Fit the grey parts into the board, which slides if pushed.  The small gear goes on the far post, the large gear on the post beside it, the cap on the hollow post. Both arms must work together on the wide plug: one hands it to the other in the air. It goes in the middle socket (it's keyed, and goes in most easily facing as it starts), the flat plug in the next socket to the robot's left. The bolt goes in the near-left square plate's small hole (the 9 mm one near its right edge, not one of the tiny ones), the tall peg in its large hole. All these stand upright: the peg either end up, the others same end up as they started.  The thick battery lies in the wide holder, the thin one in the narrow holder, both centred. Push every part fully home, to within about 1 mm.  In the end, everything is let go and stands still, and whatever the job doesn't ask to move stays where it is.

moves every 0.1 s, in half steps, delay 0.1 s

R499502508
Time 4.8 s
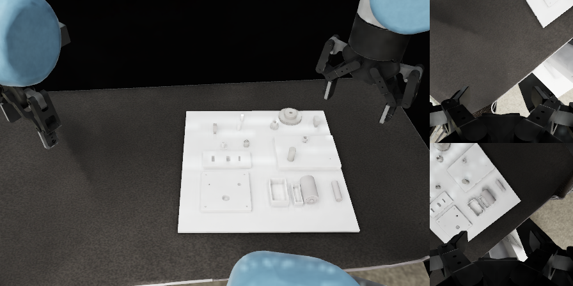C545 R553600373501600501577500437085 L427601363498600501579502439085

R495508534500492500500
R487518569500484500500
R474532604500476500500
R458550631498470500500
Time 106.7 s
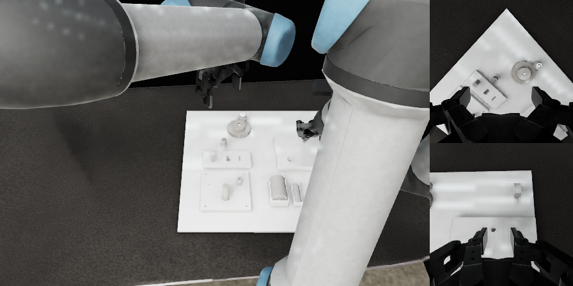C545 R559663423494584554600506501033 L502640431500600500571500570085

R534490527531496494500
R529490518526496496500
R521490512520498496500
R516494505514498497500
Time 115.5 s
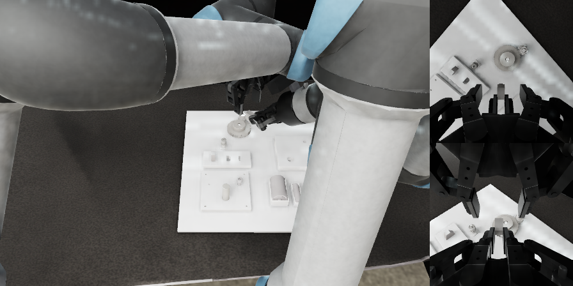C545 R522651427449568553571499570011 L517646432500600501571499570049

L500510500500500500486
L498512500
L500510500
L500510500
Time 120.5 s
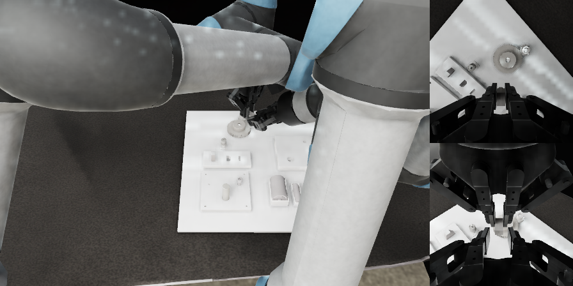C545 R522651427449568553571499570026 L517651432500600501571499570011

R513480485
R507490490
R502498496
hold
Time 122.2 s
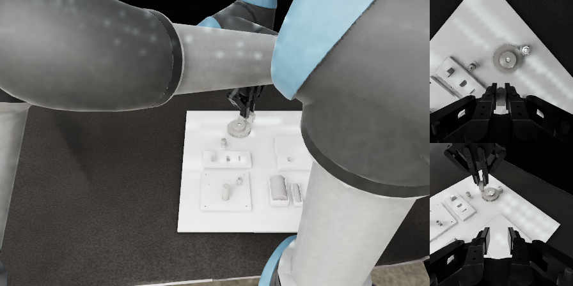C545 R558637409449570551571500571026 L517651432500600501571499570011

R522486476
R509494489
R502498496
hold
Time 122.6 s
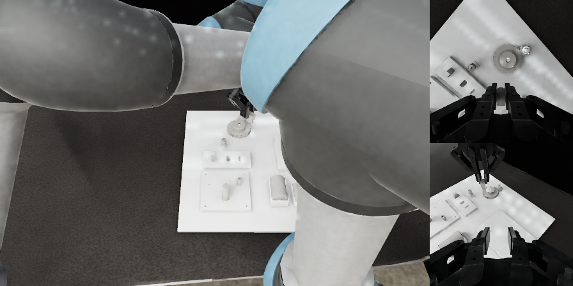C545 R563634404449568553571499570026 L517651432500600501571499570011

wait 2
L498502498500502500490
L495506492498512498490
L487514483496524498490
L482520475494536496490
L476524468494544494490
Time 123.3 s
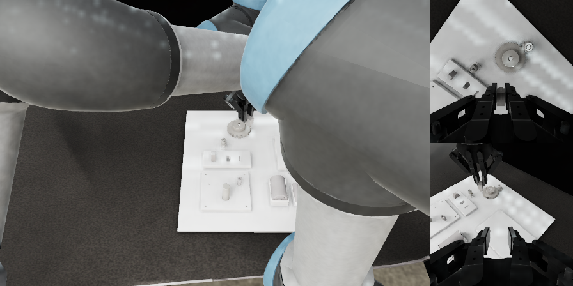C545 R563634404449568553571499570026 L515653430501600499578500563011

L475526462495550492490
L473528460495554492490
L471528458497556490490
L471526458497554490490
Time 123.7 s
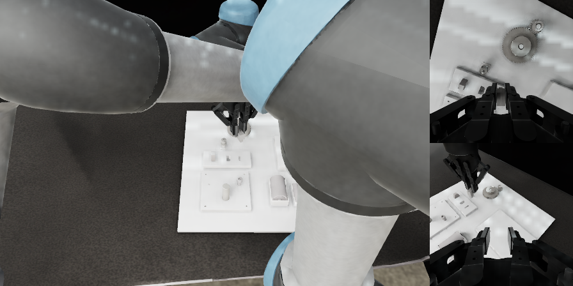C545 R563634404449568553571499570026 L511658424504600495592499539011

L473520460497548490490
L479516464497542492490
L484512473499532492490
L489506483500520494490
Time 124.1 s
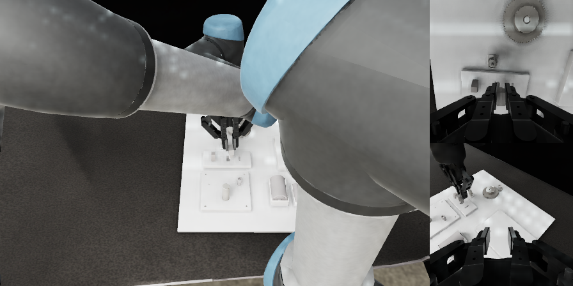C545 R563634404449568553571499570026 L506664416507599490600493506011

L494498494500508496490
L498494500
L500494500
L502494502
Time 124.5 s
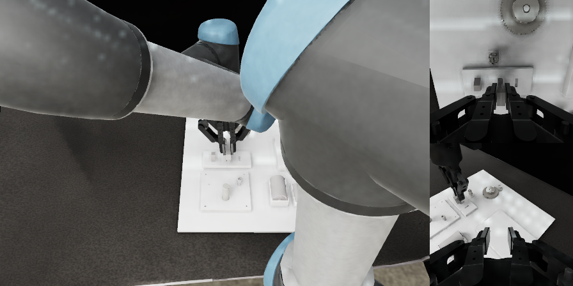C545 R563634404449568553571499570026 L505665414508599489600492500011

L502494502
L502496502
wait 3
L500502504
L500504506
L499506508
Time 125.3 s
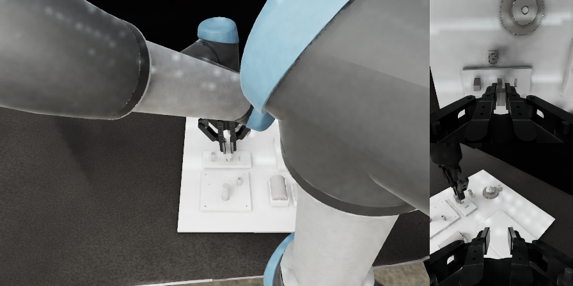C545 R563634403449568553571499570026 L505664414509599489600491500011

L501508508
L501508508
L501508508
L500508504
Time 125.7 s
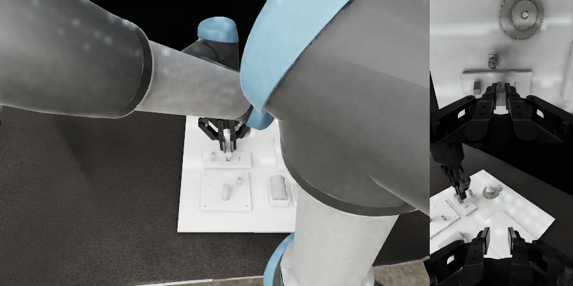C545 R563634403449568553571499570026 L505665416509599489600491500011

L500510502
L498510502
L498512502
L500510502
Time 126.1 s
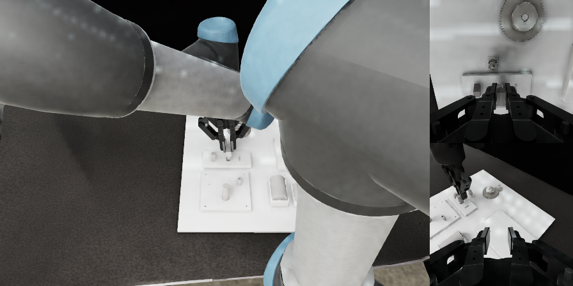C545 R563634403449568553571499570026 L505665416509599489600491500011

L500510502
L500510502
L498510502
L500508502
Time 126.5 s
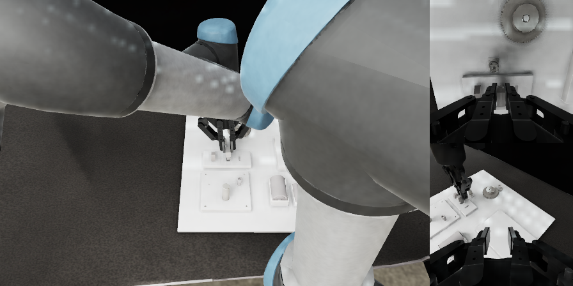C545 R563634403449568553571499570026 L505666417509599489600491500011

L498508502
L498508502
L498508502
L498508502
L500508502
L500508502
L500506500504500504490
L500506498509500509490
L500506498508500507490
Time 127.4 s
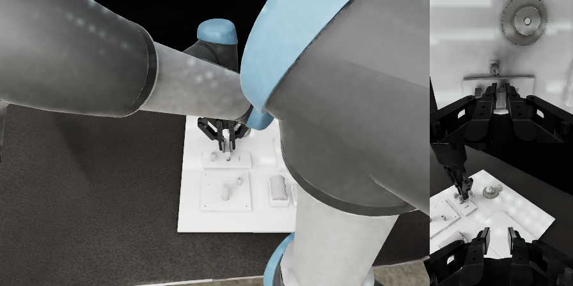C545 R563634403449568553571499570026 L505667418508599491600492500012

L500506498
L500506498
L498506498
L498506498
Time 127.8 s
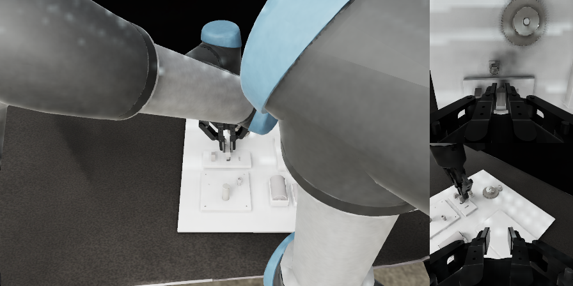C545 R563634403449568553571499570026 L505667418506600494600494500012

L498504498
L498506498
L498506498
L498504498
L498506496
L498506496
L498504498
L498504498
L500496498
L500486498
L500486498
L500490500
L502494502
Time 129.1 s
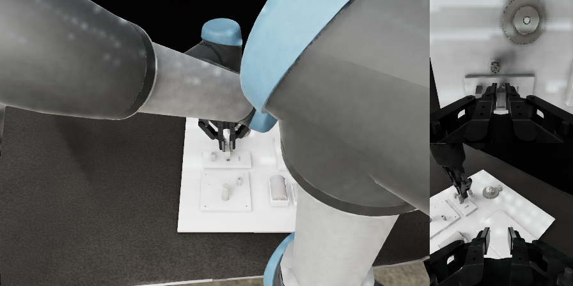C545 R563634403449568553571499570026 L505666417506600493600494500012

L502494502
L502496502
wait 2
L502486500
L500474500
